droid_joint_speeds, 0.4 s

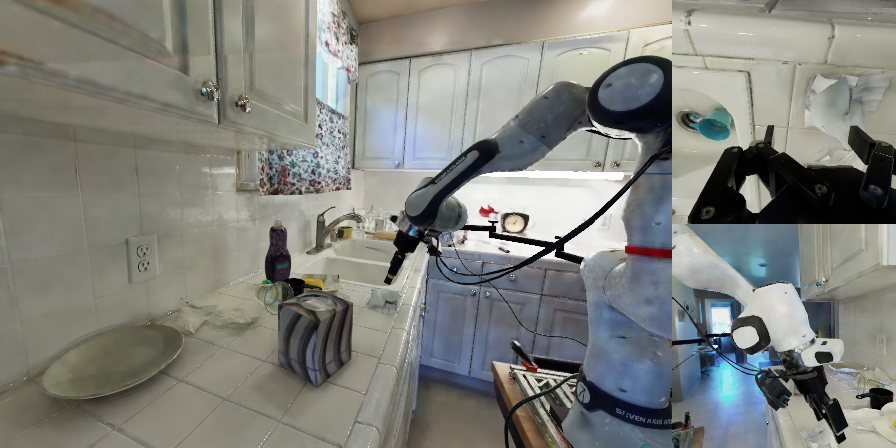R joints -7 -5 -29 -142 17 156 -45, 445 -306 72, 34 -6 -94, 10 99 -3, 78. Camera 434 567 383, 22 -96 -16, -97 -22 3

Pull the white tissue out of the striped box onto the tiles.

[-0.12, -0.28, 0.08, 0.11, -0.26, -0.35, 0.19, 0.00]
